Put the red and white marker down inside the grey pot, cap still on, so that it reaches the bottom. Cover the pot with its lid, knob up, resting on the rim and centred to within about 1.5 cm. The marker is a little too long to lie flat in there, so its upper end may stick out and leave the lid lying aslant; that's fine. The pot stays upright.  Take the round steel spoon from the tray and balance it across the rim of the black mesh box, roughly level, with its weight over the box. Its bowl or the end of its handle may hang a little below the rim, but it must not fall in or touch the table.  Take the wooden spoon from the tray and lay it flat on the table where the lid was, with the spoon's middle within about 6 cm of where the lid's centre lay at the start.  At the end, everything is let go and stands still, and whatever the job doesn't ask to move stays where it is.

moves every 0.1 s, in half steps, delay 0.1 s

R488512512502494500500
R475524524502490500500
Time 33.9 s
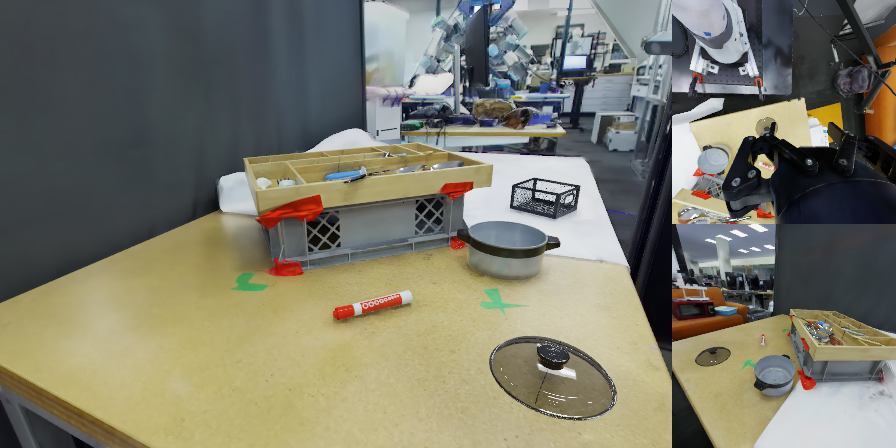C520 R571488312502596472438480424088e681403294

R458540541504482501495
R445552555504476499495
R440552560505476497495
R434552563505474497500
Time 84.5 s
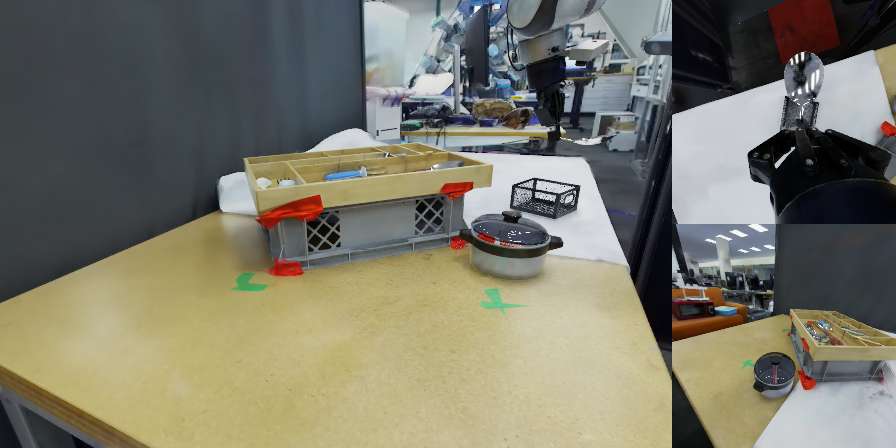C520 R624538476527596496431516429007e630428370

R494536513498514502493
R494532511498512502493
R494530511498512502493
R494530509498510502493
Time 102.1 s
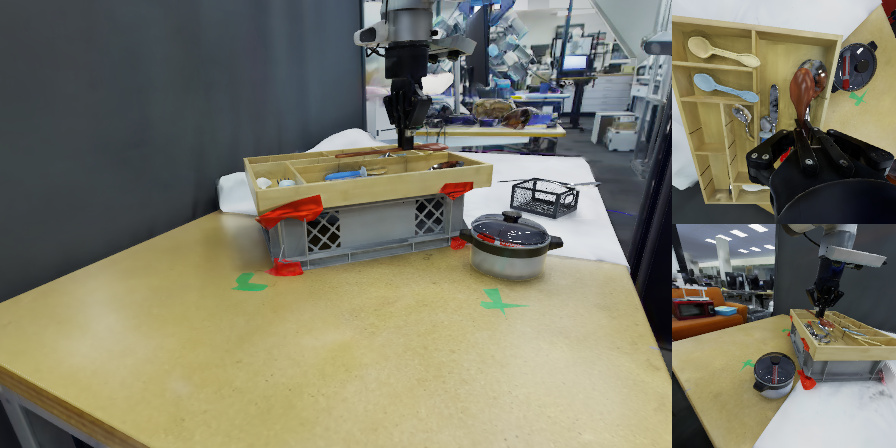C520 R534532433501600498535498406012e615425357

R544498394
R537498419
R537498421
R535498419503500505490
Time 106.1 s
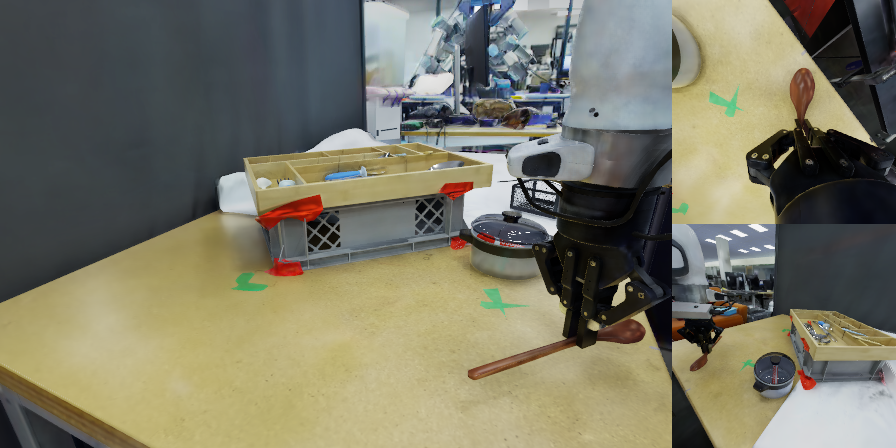C520 R565570340502600500534499406012e619408329

R478530500
R479528502501496504490
R479524502
R481524503501496504490
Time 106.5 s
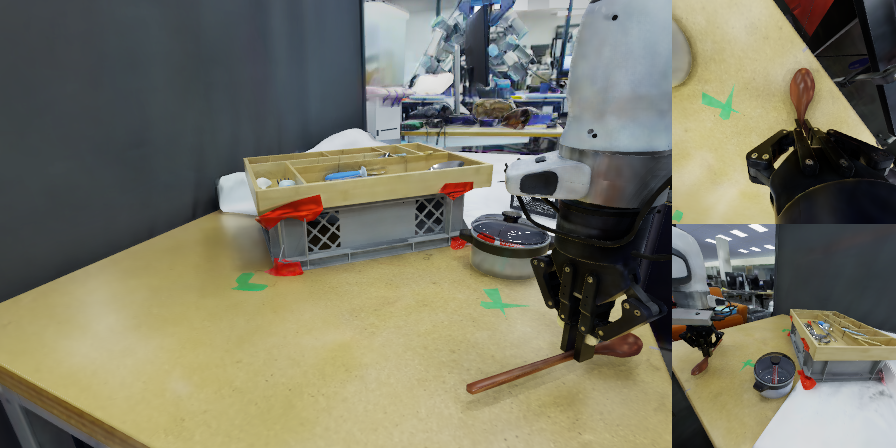C520 R564574340502600500534499406012e615410330

R481524503501496506490
R481524503501496506490
R482520501501496504490
R482516501
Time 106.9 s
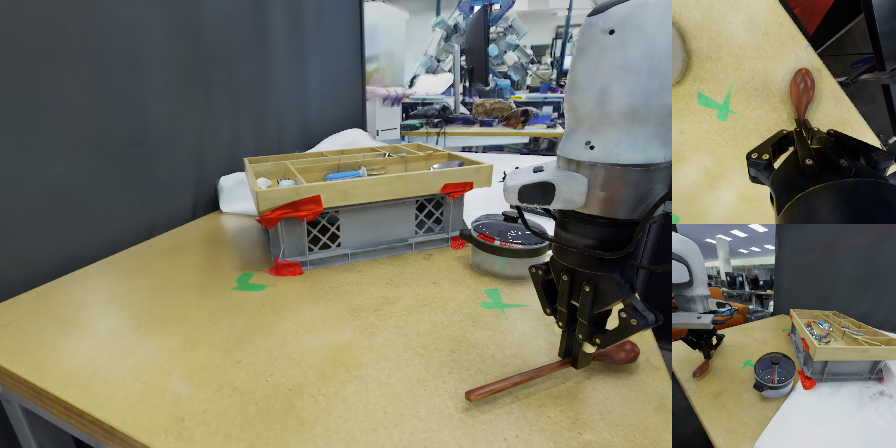C520 R564576340502600499534499406012e613412331

R482510501
R481508503501496506490
R483506503501496506490
R483506503501496506490
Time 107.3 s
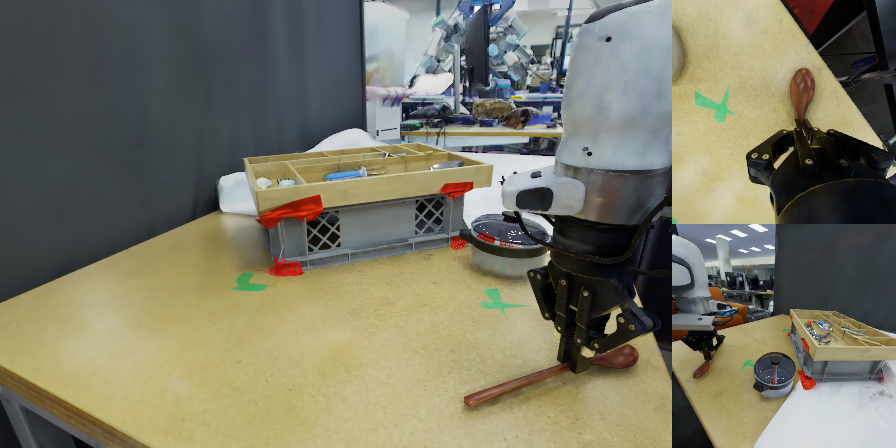C520 R564577340502600499534499406012e611413331

R487506502
R492504501
R494502499
hold
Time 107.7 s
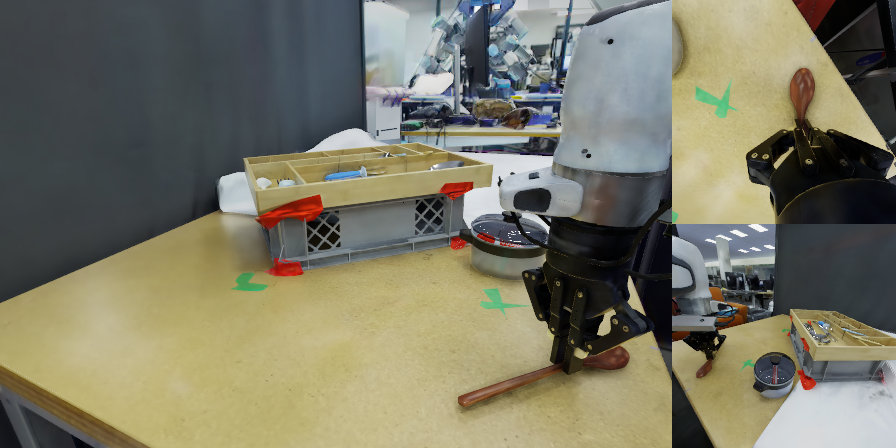C520 R562577340500600500535500406012e611413332

hold
hold
hold
R502500500500502498524
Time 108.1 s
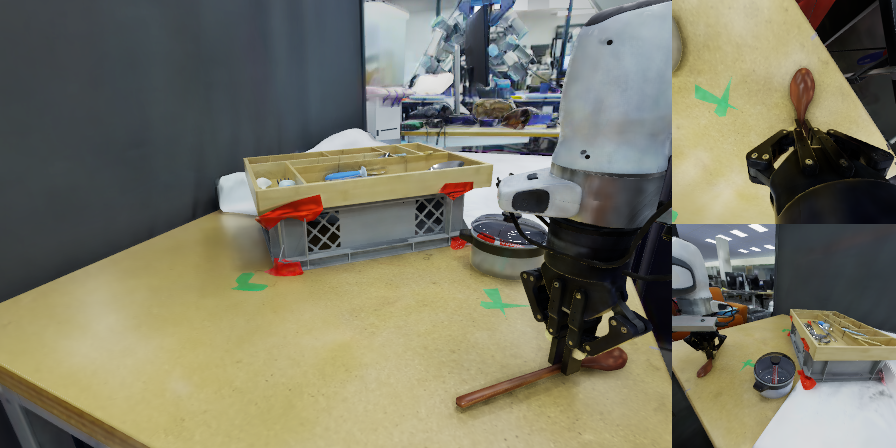C520 R562577340500600500535500406012e610414332

R502500500500502498524
R502500500500500498523
R502500500500500498514
R502500500500500498505
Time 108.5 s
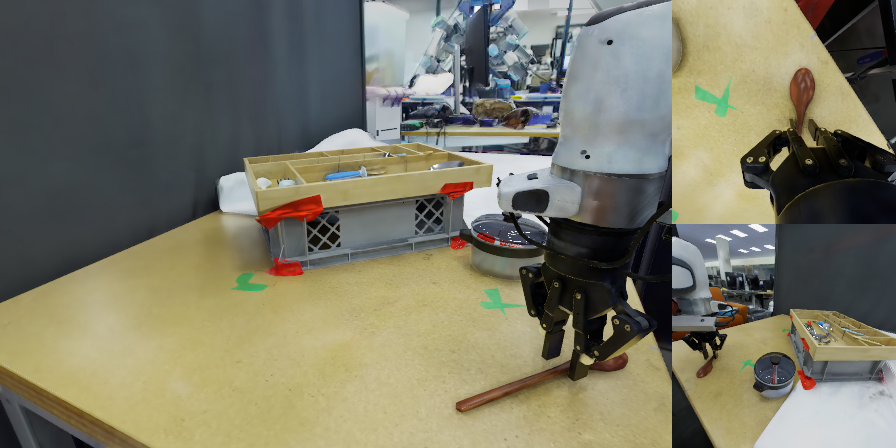C520 R562577340500600500535500406035e610414332

hold
hold
hold
hold
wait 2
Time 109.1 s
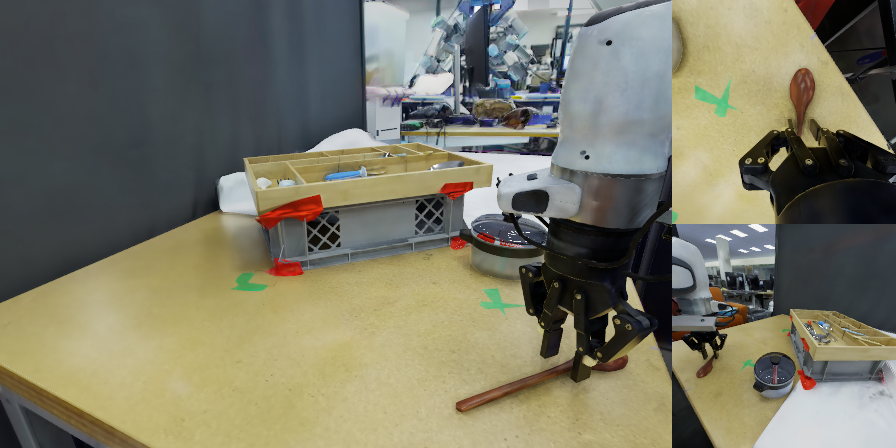C520 R562578340500600500535500406035e610414332

hold
R500480500
R500462500
R500428500
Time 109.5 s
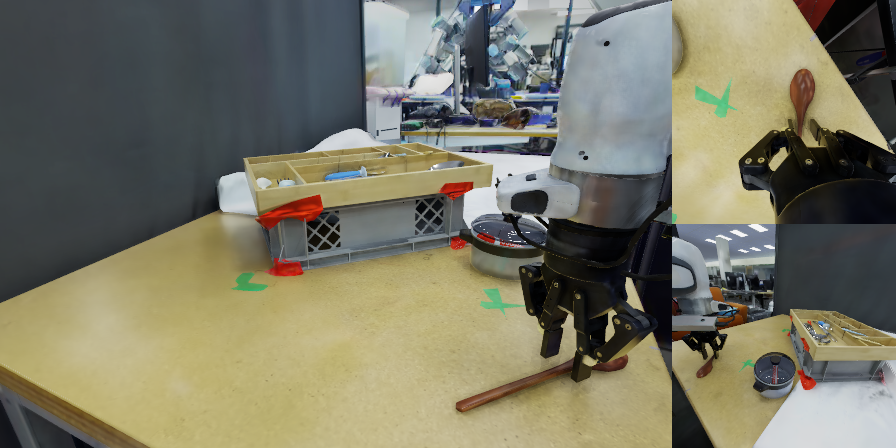C520 R562577340501600500535500406035e612412331

R502398500
R506370503
R515356505
R524350504
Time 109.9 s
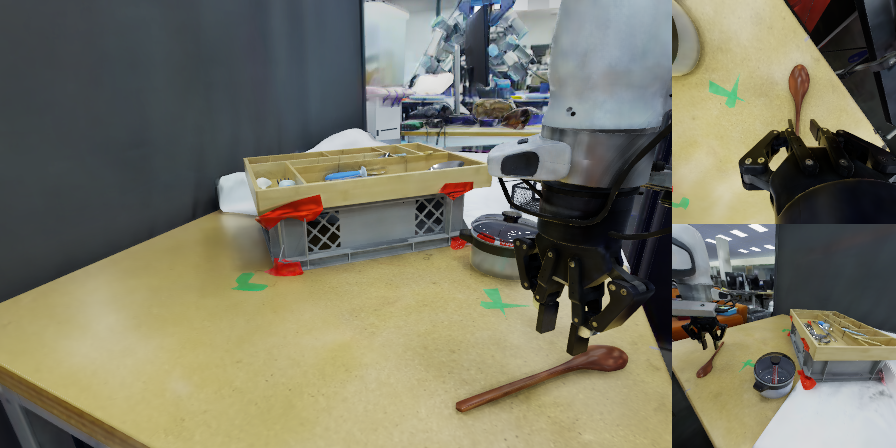C520 R558564340501600499533498406035e622406326

R528350505504496503500
R530392505504496503500
R530432505504496503500
R530472505
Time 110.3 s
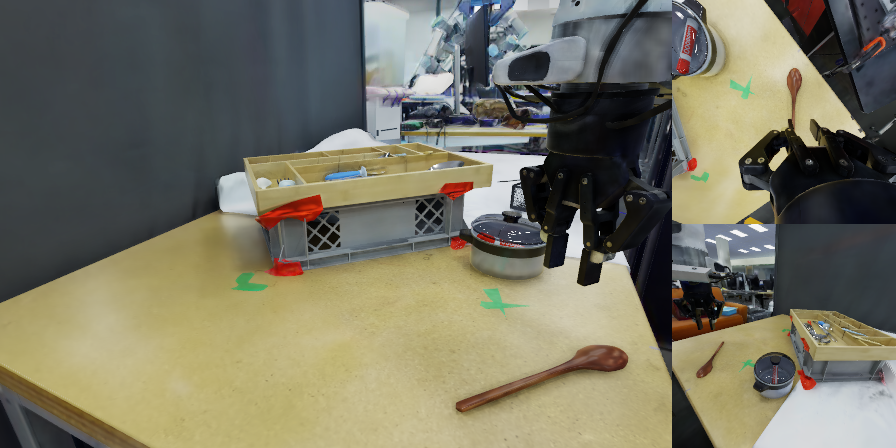C520 R559545340500600500533500406035e636399316

R526494505
R522502504
R515502505
R511500506
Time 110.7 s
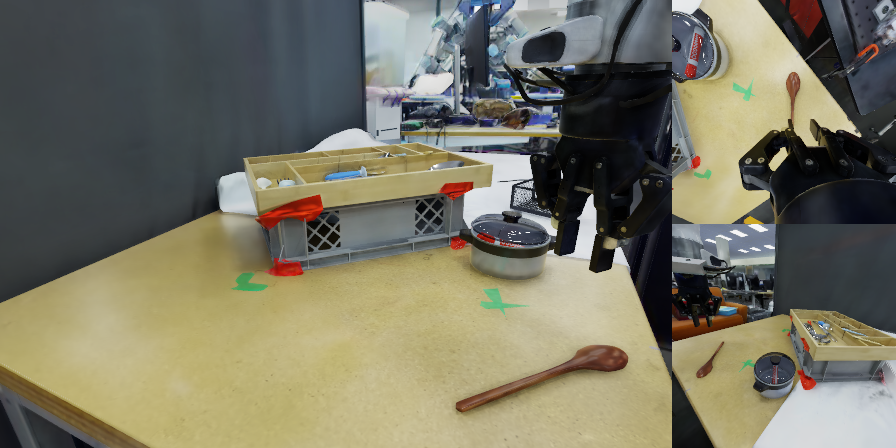C520 R561545340501600499534499406035e639399313

R505496505
R502496502
hold
hold
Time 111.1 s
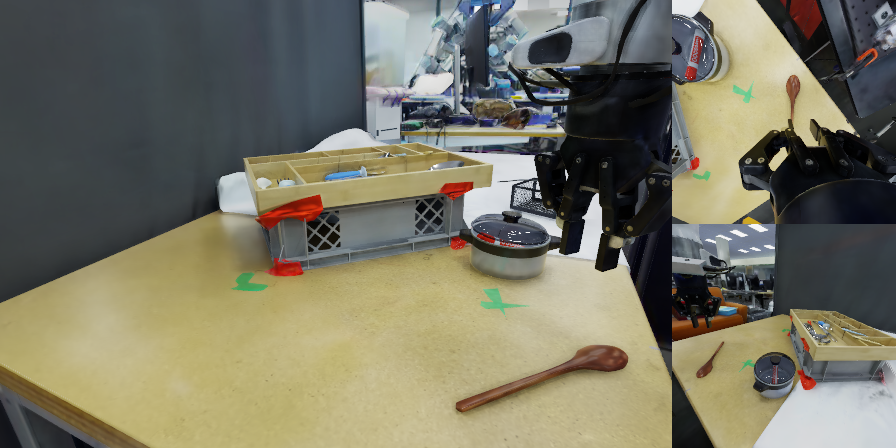C520 R562545340501600500535499406035e640398313

hold
hold
hold
hold
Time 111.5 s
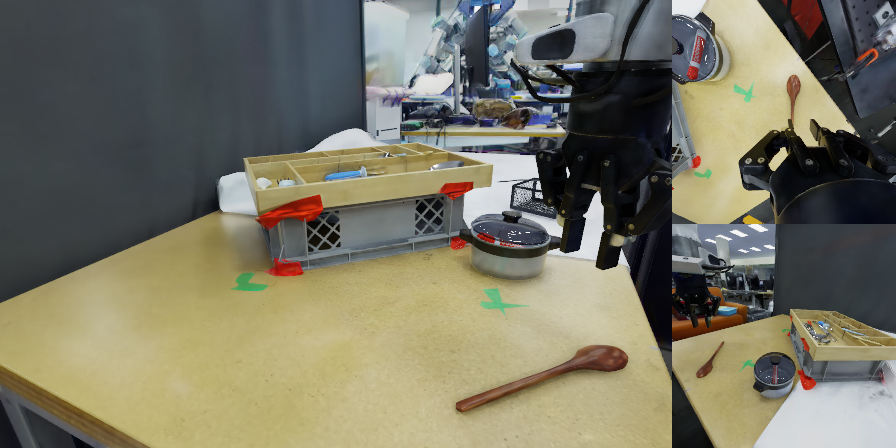C520 R562545340500600500535500406035e641398312

hold
hold
hold
hold
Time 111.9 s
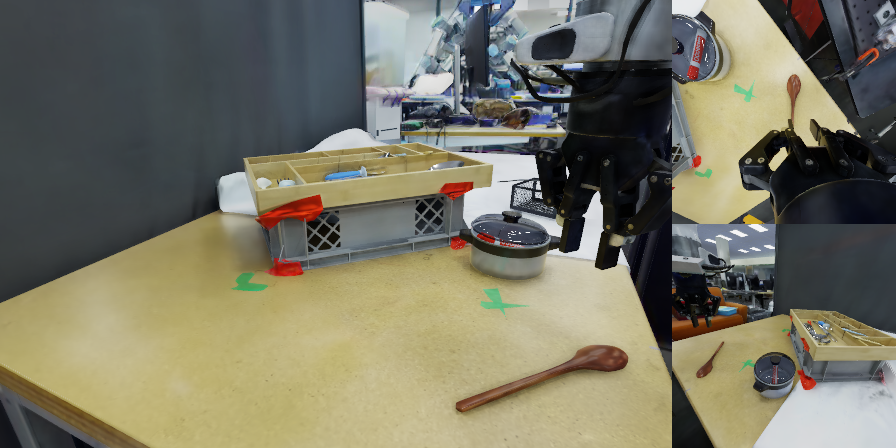C520 R562545340500600500535500406035e641398312

hold
hold
hold
hold
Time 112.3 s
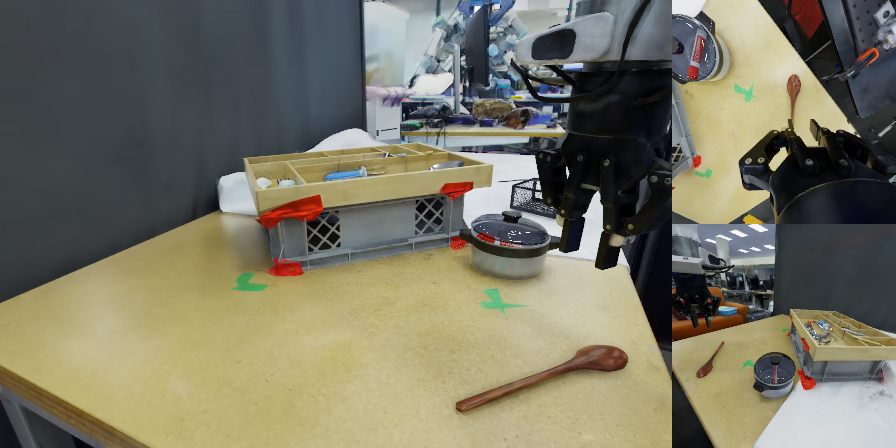C520 R562545340500600500535500406035e641398312

hold
hold
hold
hold
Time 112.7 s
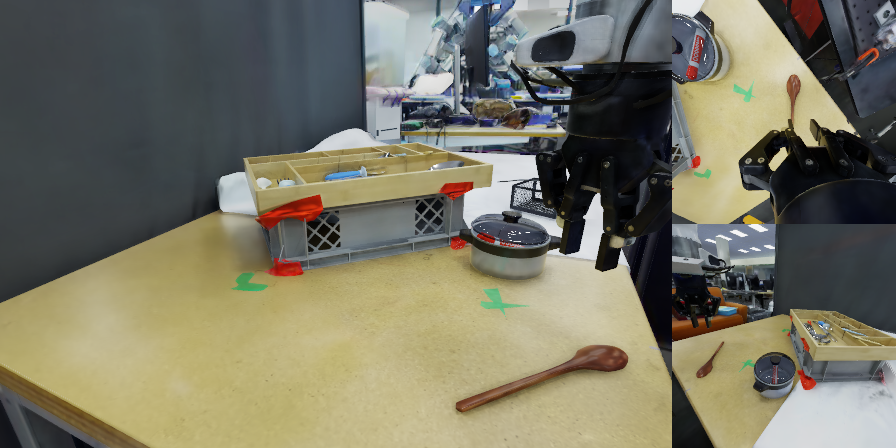C520 R562545340500600500535500406035e640398312

done
